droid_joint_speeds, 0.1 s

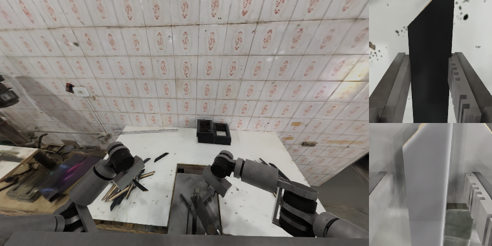R joints 143 -102 12 47 60 -76 -74, 379 -128 15, -12 14 -98, -75 -66 0, 36. L joints -108 -97 132 -100 -7 117 -104, 390 287 97, 1 0 -100, 85 -52 0, 19. Torso joints 113. Base. Camera 78 -2 779, 77 3 -64, 2 -100 -2

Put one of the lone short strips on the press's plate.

[0.02, 0.07, 0.02, 0.26, 0.01, -0.17, 0.09, 0.55, 0.00, 0.00, 0.00, 0.00, 0.00, 0.00, 0.00, 1.00, 0.000, 0.000, 0.000, 0.00]
